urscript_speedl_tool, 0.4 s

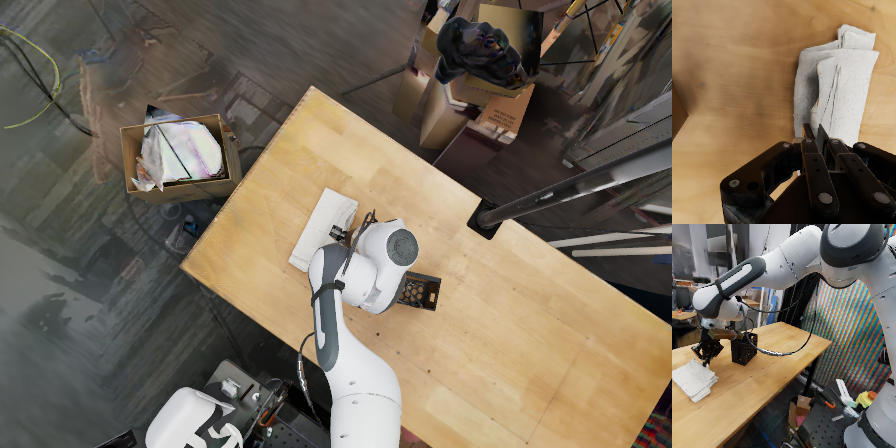R 25 1250 111, -31 94 12, -85 -33 41, 9. Camera 1304, 0 99 12, 100 0 0

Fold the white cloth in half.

speedl(in_tool([0.000, -0.001, 0.001, 0.00, 0.00, 0.00]), a=5)
rq_move(254)
